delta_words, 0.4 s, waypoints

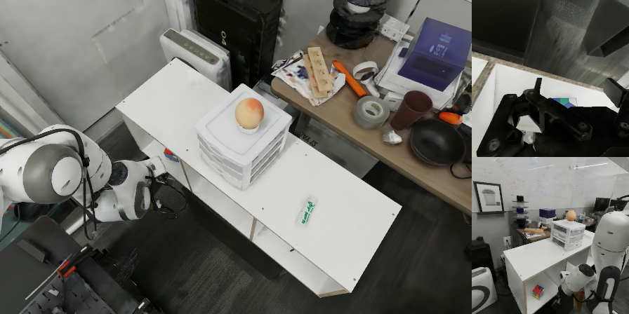R -297 1096 466, 11 93 35, -95 0 30, 88. Camera 1142, 0 89 45, 100 0 0

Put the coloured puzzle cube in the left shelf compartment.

R down 1 away 1 tipaway 0
